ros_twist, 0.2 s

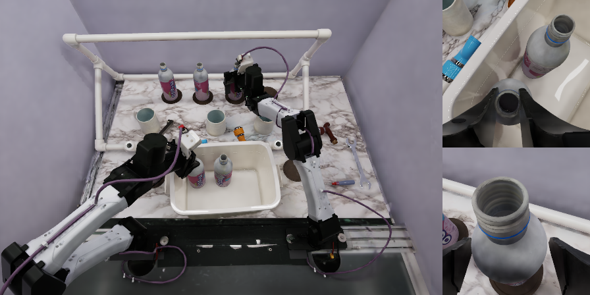R 660 -53 108, 91 35 -20, 36 -93 0, 92. L 224 103 183, 55 -69 -47, -78 -62 0, 26. Camera -112 25 855, 49 -1 -87, -2 -100 0

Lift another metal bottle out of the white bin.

right_twist: {linear: {x: -0.045, y: -0.012, z: 0.114}, angular: {x: 0.02, y: -0.17, z: 0.06}}
right_gripper: {position: 0.092}
left_twist: {linear: {x: -0.008, y: 0.012, z: 0.064}, angular: {x: 0.03, y: 0.09, z: 0.11}}
left_gripper: {position: 0.019}
